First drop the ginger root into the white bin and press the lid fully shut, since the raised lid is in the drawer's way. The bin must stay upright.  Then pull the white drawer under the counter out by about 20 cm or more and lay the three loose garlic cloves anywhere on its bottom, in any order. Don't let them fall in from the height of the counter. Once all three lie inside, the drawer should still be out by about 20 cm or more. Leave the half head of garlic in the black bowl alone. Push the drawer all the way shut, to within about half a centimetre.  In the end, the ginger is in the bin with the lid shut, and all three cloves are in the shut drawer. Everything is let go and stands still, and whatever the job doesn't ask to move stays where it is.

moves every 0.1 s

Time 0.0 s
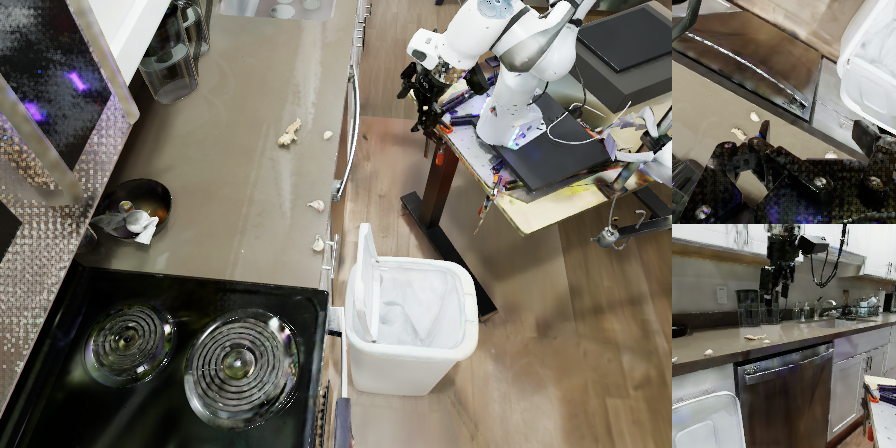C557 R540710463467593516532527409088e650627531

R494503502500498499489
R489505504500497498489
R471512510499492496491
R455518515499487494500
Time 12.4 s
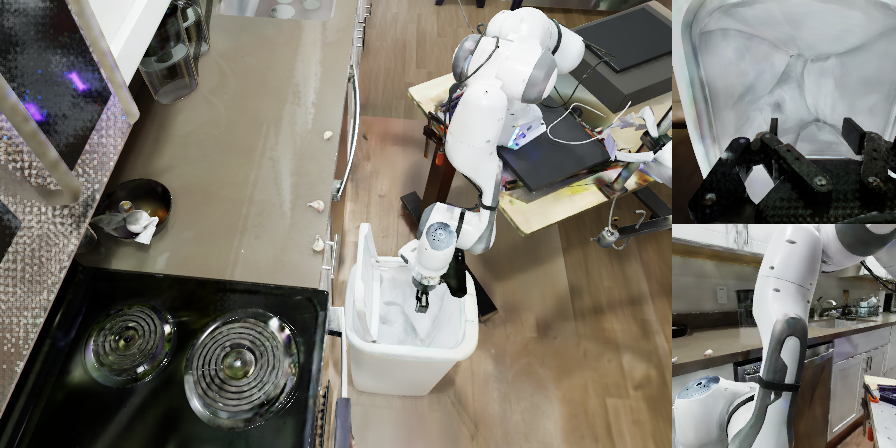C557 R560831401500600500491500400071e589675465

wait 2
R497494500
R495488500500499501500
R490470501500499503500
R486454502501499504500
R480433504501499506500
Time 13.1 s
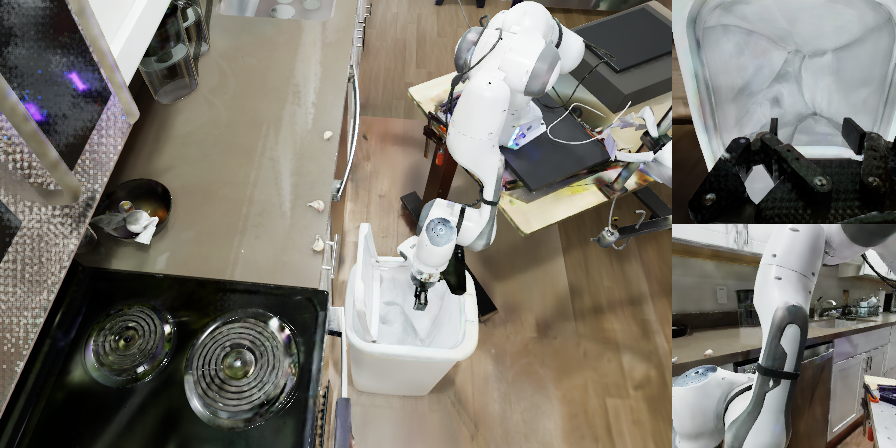C557 R558824400498600500491500400071e590670467

R476418506501499507500
R474409508502499508500
R474406510502498508500
R470408510502498509500
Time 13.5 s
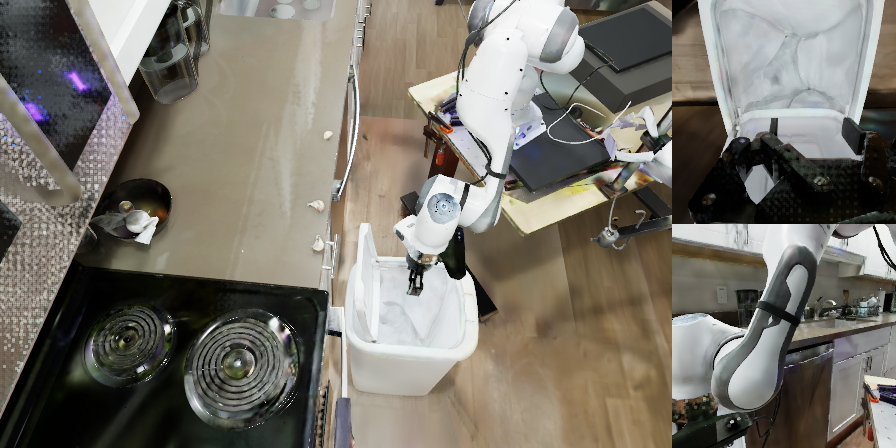C557 R550798400493600500490500401071e595655476

R467412510502498509500
R458422510502498509500
R451431510502498509500
R439450509501497509500
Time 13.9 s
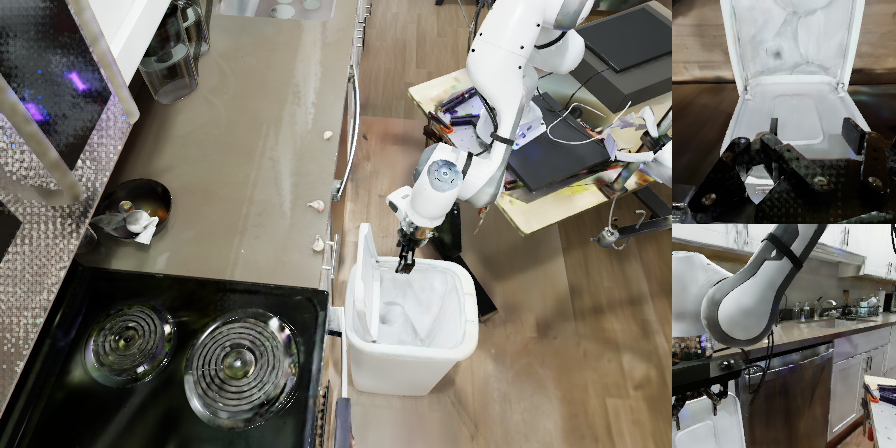C557 R540776402487599501490500401071e600644484

R428465507501497509500
R419483505502498509500
R414496502502498509500
R422515498502498507500
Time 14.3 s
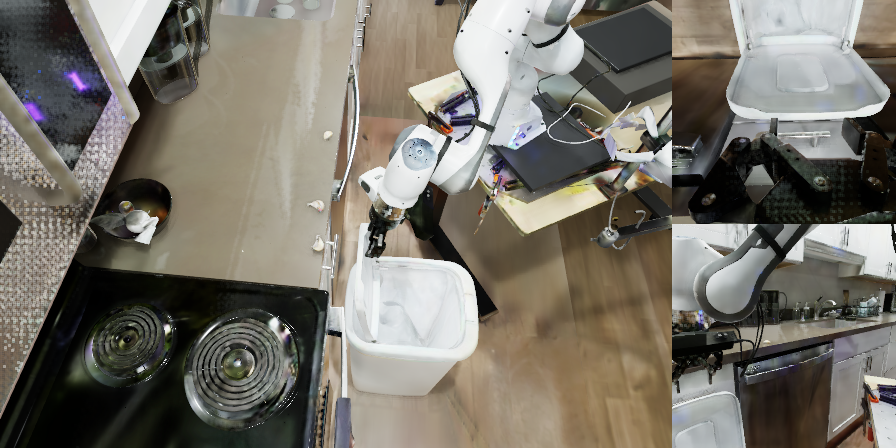C557 R518765407479598501489499401071e596643488

R432530494502497506500
R453546490502497505500
R469555487501497504500
R485557483500497504500
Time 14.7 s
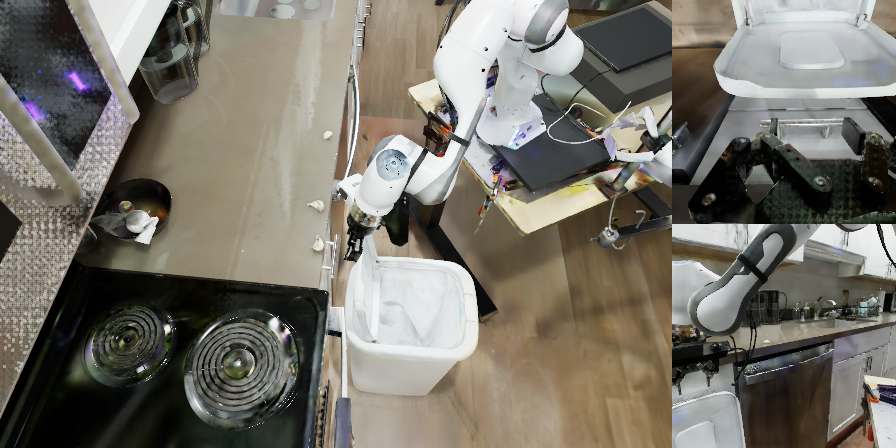C557 R508775409478598504489502401071e590651483

R494555483499497504500
R509540483499498504500
R522525482498498503500
R534513482498499502500
